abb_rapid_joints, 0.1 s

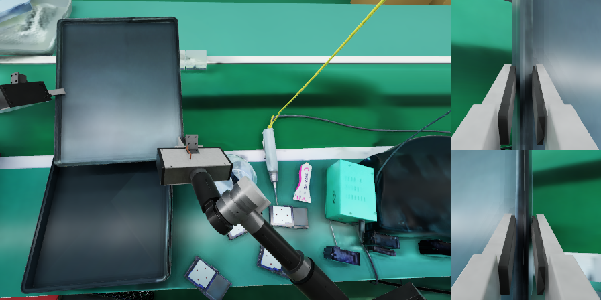R joints 145 -92 -134 -73 13 62 50, 685 14 186, 78 31 -54, 14 -94 -32, 9. L joints -131 -93 92 -78 -17 73 -10, 812 343 230, 68 -33 -65, -8 -92 39, 9. Camera 403 -68 741, 41 -5 -91, -4 -100 4
T_ROB_R: MoveAbsJ [144.9,-91.5,-134.4,-73.4,13.2,62.3,49.8], vmax, fine, tool0;
T_ROB_R: g_MoveTo 8.7;
T_ROB_L: MoveAbsJ [-130.7,-92.8,92.3,-78.3,-17.4,72.8,-9.9], vmax, fine, tool0;
T_ROB_L: g_MoveTo 8.9;

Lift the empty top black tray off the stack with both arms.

T_ROB_R: MoveAbsJ [145.5,-91.4,-134.3,-72.2,13.6,61.0,49.3], vmax, fine, tool0;
T_ROB_R: g_MoveTo 0.0;
T_ROB_L: MoveAbsJ [-131.2,-92.8,92.6,-77.2,-17.3,71.2,-9.6], vmax, fine, tool0;
T_ROB_L: g_MoveTo 0.0;
